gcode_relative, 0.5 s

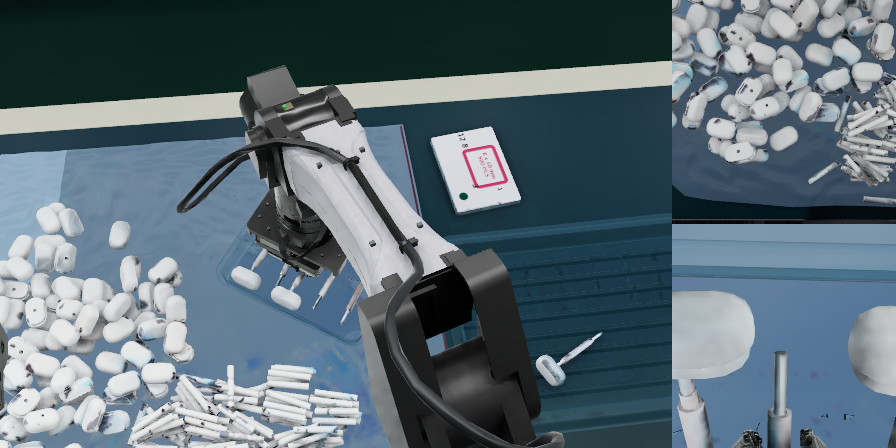R 473 -21 16, 4 2 -100, -55 -83 -4, 13. L 274 229 312, 45 0 -90, 0 -100 1, 94. Camera 55 -13 805, 51 -5 -86, -9 -100 0

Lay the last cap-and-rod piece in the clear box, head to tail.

T1 G91 G1 X-7.9 Y-17.4 Z66.9 A0.3 B0.2 C-2.5 S12.6
